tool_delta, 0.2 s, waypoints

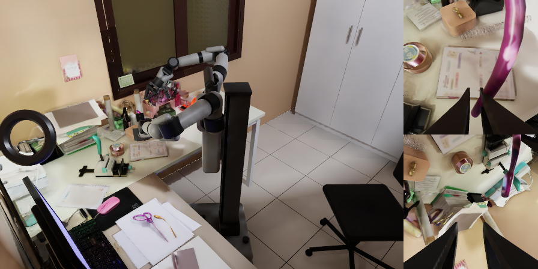R -318 797 1539, -62 70 -35, -2 -46 -89, 31. L -321 942 1362, -16 69 71, 96 -4 26, 12. Base. Camera 1111, 0 56 83, 100 0 0

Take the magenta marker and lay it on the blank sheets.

R500491506506497502501 L483497480503494496497 B500500500
